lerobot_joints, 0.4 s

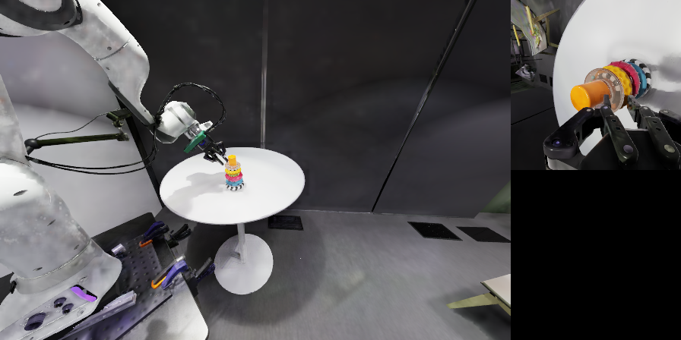R joints 17 12 7 -128 -61 135 31, 562 136 159, 41 -48 -78, -50 59 -63, 27. Camera 192 -485 498, 61 63 -49, 72 -70 -1
{"j1.pos": 17.3, "j2.pos": 11.9, "j3.pos": 7.3, "j4.pos": -128.1, "j5.pos": -60.7, "j6.pos": 134.9, "j7.pos": 31.3, "grip.pos": 33}

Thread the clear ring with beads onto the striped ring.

{"j1.pos": 19.8, "j2.pos": 5.1, "j3.pos": 10.1, "j4.pos": -129.3, "j5.pos": -53.1, "j6.pos": 128.9, "j7.pos": 27.1, "grip.pos": 32}
